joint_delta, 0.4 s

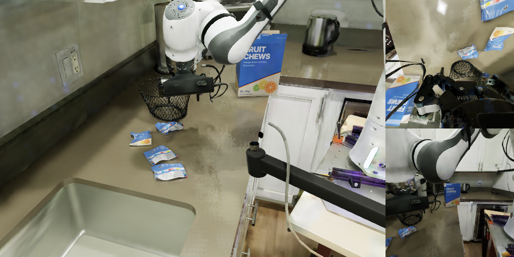R joints -1 20 33 -118 -49 127 111, 553 222 109, 26 -36 -90, 73 68 -6, 88. Camera 5 924 540, 50 -69 -52, -81 -59 0

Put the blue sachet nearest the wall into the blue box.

R503720535742636490324501
